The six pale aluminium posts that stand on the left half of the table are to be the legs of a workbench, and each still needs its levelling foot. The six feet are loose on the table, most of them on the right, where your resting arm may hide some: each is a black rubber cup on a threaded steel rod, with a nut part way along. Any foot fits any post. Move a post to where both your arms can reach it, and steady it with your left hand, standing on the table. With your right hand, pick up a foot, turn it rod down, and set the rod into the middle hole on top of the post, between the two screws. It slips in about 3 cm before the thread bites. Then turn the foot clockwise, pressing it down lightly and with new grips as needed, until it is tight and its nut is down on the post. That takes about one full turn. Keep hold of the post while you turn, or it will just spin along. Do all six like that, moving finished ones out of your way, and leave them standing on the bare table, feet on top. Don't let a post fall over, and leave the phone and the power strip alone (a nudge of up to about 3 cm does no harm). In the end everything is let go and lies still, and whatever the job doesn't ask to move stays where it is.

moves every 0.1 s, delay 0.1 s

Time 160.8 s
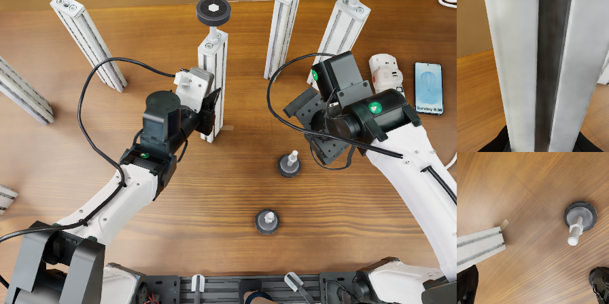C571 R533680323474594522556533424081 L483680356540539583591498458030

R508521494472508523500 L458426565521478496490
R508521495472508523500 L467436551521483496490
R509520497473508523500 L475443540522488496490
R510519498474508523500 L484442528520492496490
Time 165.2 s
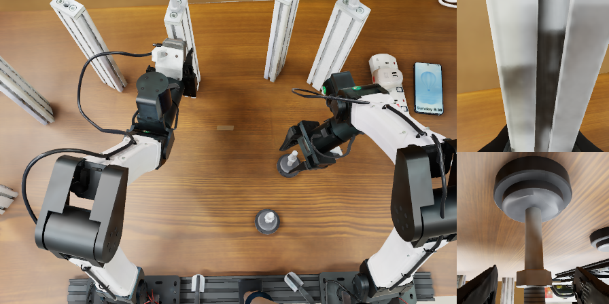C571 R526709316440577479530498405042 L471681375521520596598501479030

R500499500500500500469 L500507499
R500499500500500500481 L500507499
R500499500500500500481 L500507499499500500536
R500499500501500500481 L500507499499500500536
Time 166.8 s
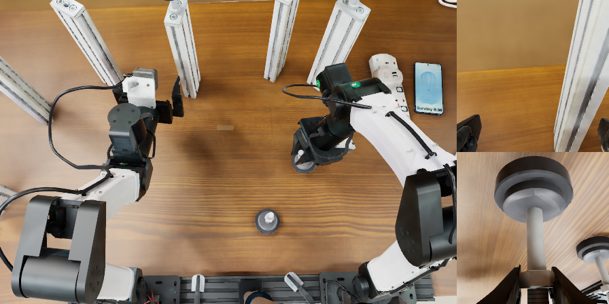C571 R532704316465593485532497405020 L452684359510523597599500489093

R535496521516502462490 L430489478504487501500
R536494522517502462490 L431492478503487501500
R536494523518502462490 L431492479502487501500
R537494523519502462490 L430489479503487502500
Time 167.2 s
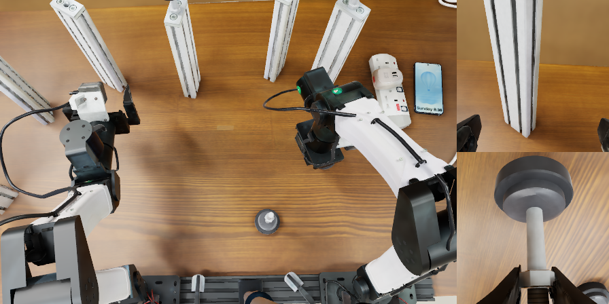C571 R540706317500600494532495405020 L425684352491523597600499510093

R538497522518502461490 L431490480503487502500
R539500519517502460490 L431492480502487502500
R541505516515502459490 L435492484502488502500
R541509515515502458490 L437492488502489502500
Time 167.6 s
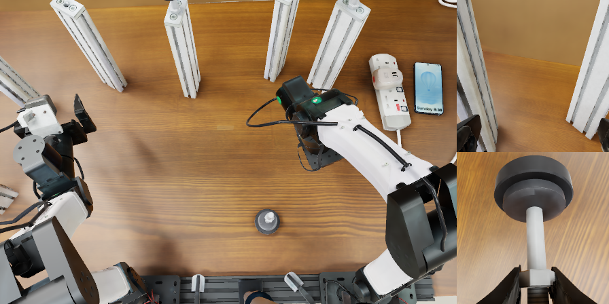C571 R549707321538592510531498405020 L396684343469523592595499532093

R540509516515501458490 L454488495502493503500
R539507516516501458490 L468486499503496503500
R533508516515500464490 L485486504503500503500
R527510515514499470490 L492489505502501503500
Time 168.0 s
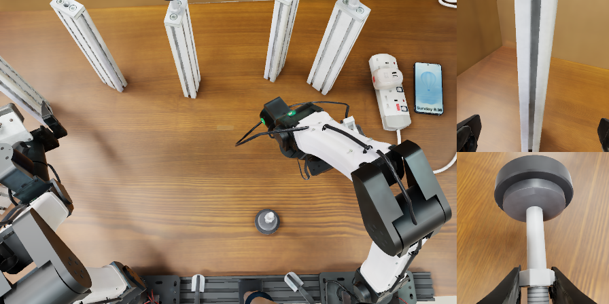C571 R557713323565574517529496405020 L384684340462523590592499540093

R519510513511499478490 L497489506502502503500
R514511509508499484490 L497488505502501503500
R509512508506498489490 L496488505502501503500
R507514506504498492490 L496488505502501503500
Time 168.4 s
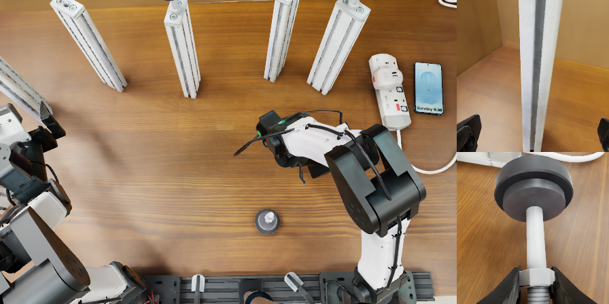C571 R562720325576560522528500404020 L383684340462522590592499539093

R505508505502498492490 L497491504502501502500
R505502504501498493490 L499495502
R505498505502498493531 L499498501
R505498505502498494531
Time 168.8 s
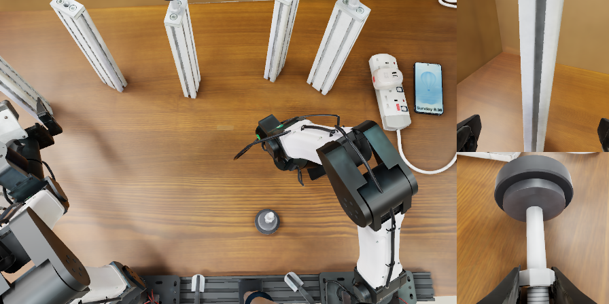C571 R562723325577559523528500404024 L383681341463520591592500538093

R504498505502498494523
R504499503501499495500
R503500502500499496500
R502500502
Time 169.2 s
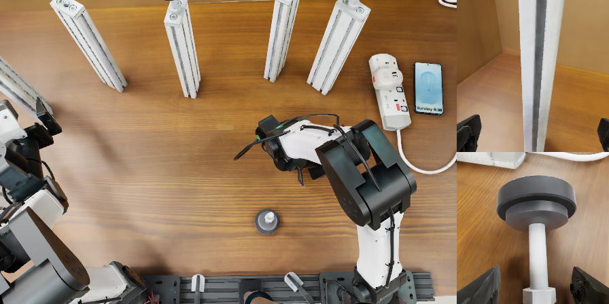C571 R563723326579556525530500404050 L383681341463520591593500538093

R500499502
hold
hold
hold
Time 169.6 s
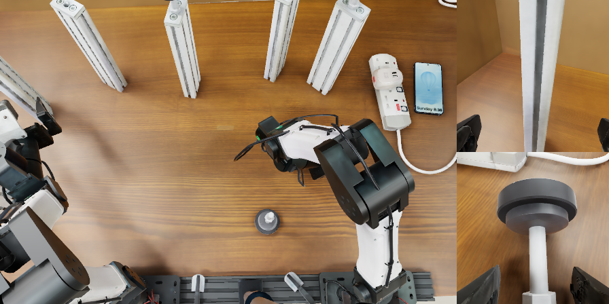C571 R564722326580554525530500405050 L383681341463520591593500538093

hold
hold
R499500502
hold
hold
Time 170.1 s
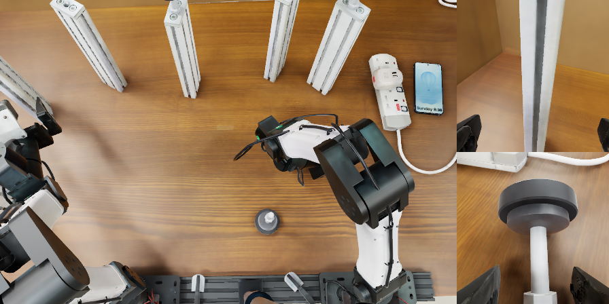C571 R563722326580554525530500405050 L383681341463520591593500538093

hold
R503496501498500507538 L496500511500499501478
R507492502495500514538 L491500521500499501478
R511488502492499522517 L488500529500499500489
R514486499490498526500 L488499532
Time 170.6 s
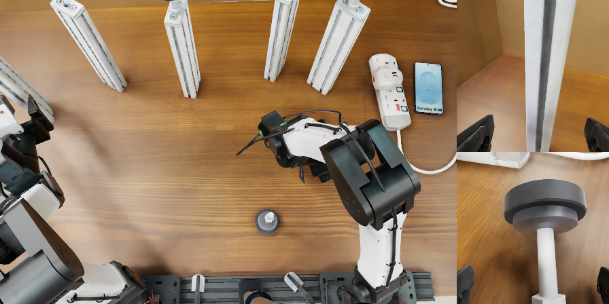C571 R564722328576561524529502404087 L380681345463520591592500538072

R513492497488496527500 L489500533
R510499495486494528500 L490503532
R508506494486493529500 L495504520
R506508495487493530500 L500504510
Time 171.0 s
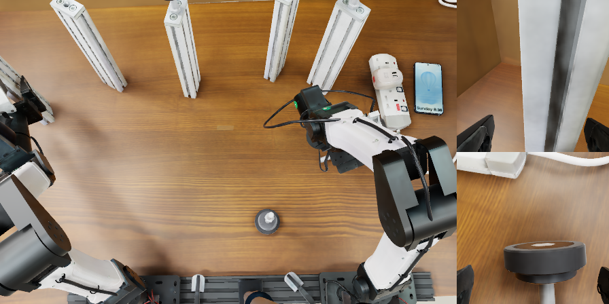C571 R571718330555582515526501403088 L375681356463519591593501537072

R503513496488493531500 L502503503
R501514499490493531500 L503504502
R495508503495493523500 L503504502
R491503505499493515500 L503504502
